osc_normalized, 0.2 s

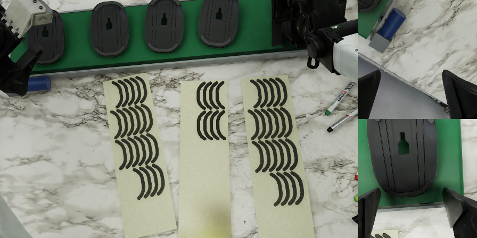R 535 -166 64, 75 1 -67, 4 -100 2, 87. L 384 404 160, 16 -18 -97, -72 -70 1, 87. Camera 4 0 852, 38 10 -92, 4 -99 -9

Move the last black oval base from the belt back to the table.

[-0.010, 0.003, -0.029, 0.004, -0.005, 0.007, -1.00, 0.000, 0.000, 0.000, 0.000, 0.000, 0.000, -0.99]
